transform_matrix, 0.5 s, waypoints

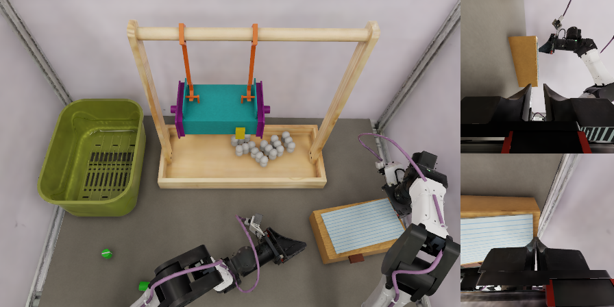R 360 -534 82, 13 -15 -98, 27 -95 18, 0. L 262 -218 68, 51 -86 0, -1 0 100, 28. Camera 4 -2 1050, 50 0 -86, 1 -100 1
right matrix: 0.955 0.266 0.130 0.360 0.284 -0.946 -0.154 -0.534 0.082 0.184 -0.980 0.082; gripper: 0.000
left matrix: 0.859 -0.009 0.511 0.262 0.511 -0.005 -0.859 -0.218 0.010 1.000 0.000 0.068; gripper: 0.028

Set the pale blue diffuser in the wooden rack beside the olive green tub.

right matrix: 0.927 0.360 0.106 0.348 0.370 -0.924 -0.101 -0.483 0.062 0.133 -0.989 0.081
left matrix: 0.859 -0.007 0.512 0.262 0.512 -0.005 -0.859 -0.218 0.009 1.000 -0.001 0.068
